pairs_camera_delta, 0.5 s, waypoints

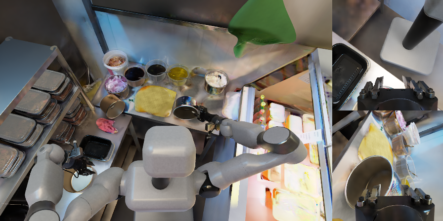R 176 -10 1235, -54 -36 76, -5 -89 -45, 43. L -395 322 1041, 29 45 84, 35 77 -54, 43. Camera 1243, 0 -50 -86

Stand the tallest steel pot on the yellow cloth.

R: position x=-19 y=+12 z=-8 rotation rx=+25.1 ry=+1.0 rz=-14.6 grip=+1 | L: position x=-90 y=+97 z=-28 rotation rx=+2.2 ry=-5.0 rz=+2.8 grip=+1
